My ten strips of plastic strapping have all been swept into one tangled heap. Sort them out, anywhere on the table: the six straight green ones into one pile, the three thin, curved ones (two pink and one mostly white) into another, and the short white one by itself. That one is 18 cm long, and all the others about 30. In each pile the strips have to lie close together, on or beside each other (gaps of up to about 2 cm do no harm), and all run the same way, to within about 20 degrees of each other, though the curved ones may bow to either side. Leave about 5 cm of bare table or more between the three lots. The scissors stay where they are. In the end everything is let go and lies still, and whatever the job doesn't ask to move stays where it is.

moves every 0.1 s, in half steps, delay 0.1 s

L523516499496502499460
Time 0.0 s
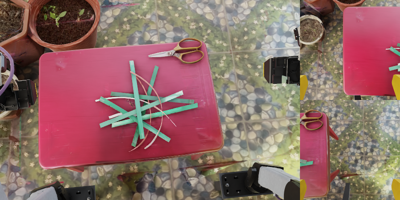C573 R591676327495586550600502508093 L415678310495588548600500510093

L547532497492504498460
L564544497490506500460
L566540495494502501470
L560532494498498502482
L558532496498496502500
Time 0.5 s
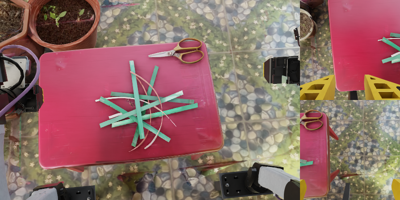C573 R591676327495586550600502508093 L427687310500592540600499502026

L558534497496496501500
L558536497495496503500
L558538497495496503500
L557540499495496503500
L555542501493494503500
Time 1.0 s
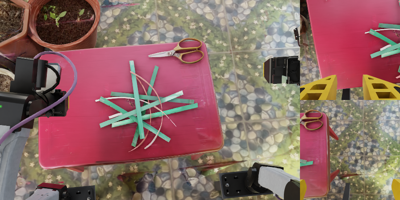C573 R591676327495586550600502508093 L443696308502594533600499496025

L556544503491494502500
L558550506491496502500
L560552504489496502500
L561552502491496504500
L560550504491498504500
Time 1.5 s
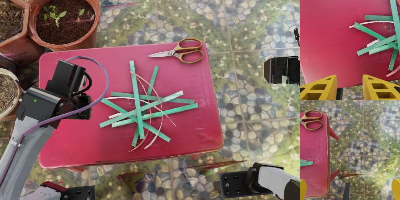C573 R591676327495586550600502508093 L456704308504596527600499492025

L561552502491498504500
L561552502489498504500
L561552500489498504500
L561552500489498504500
L563552501491500504500
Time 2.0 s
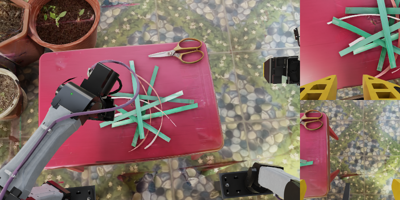C573 R591676327495586550600502508093 L470714307503598520599499488025

L566550499489500504500
L567548499489500502500
L569544502489500502500
L575536503492502498500
L581532504492502498500
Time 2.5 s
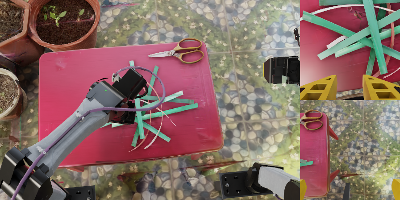C573 R591676327495586550600502508093 L484726307500599511599502484025

L584528501490502498500
L586526499488502500500
L580518496488502500500
L569512492488502500500
L556506487487500502500
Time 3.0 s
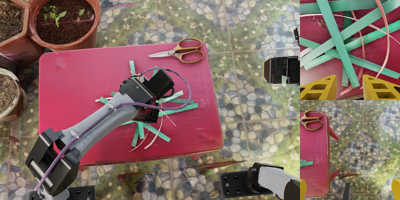C573 R591676327495586550600502508093 L499732308501600508598500479025

L530504484487498503500
L518504481486498507500
L511506478484498509500
L513506478484500509500
L511506476484500509500
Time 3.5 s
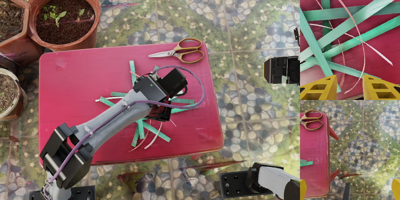C573 R591676327495586550600502508093 L508732310504600507598497479025

L508506473483500511500
L505504475485500511500
L505506475485500511500
L503506474485500511500
L497506475486500509500
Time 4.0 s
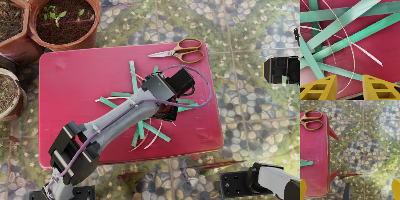C573 R591676327495586550600502508093 L512732309504600505597497477025

L491506476486498509500
L486506477488498510500
L486506477488498510500
L488506479488498510500
L486506479488498510500
